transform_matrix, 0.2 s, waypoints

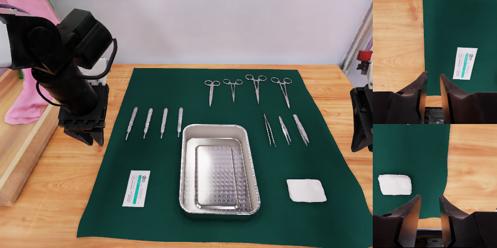R 254 -350 119, 36 1 -93, 1 -100 -1, 28. L 265 189 119, 36 1 -93, 0 -100 -1, 20. Camera -69 -10 494, 71 2 -70, 2 -100 -1
right matrix: 0.934 0.015 0.357 0.254 0.011 -1.000 0.014 -0.350 0.357 -0.009 -0.934 0.119; gripper: 0.028
left matrix: 0.931 0.005 0.365 0.265 0.000 -1.000 0.012 0.189 0.365 -0.011 -0.931 0.119; gripper: 0.020

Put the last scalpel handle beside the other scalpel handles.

done
